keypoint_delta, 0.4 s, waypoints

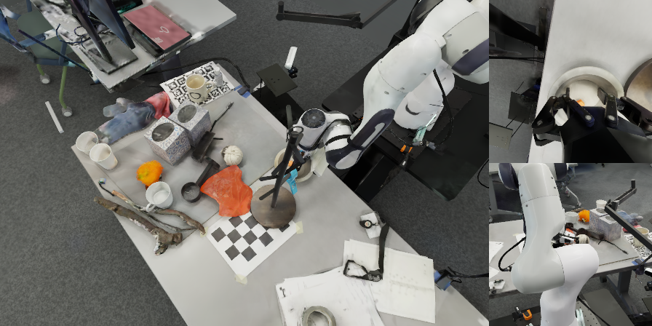R 208 1115 555, 0 100 1, -57 1 -83, 69. Camera 1128, 0 89 46, 100 0 0

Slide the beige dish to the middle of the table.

R587494423499500494502499503
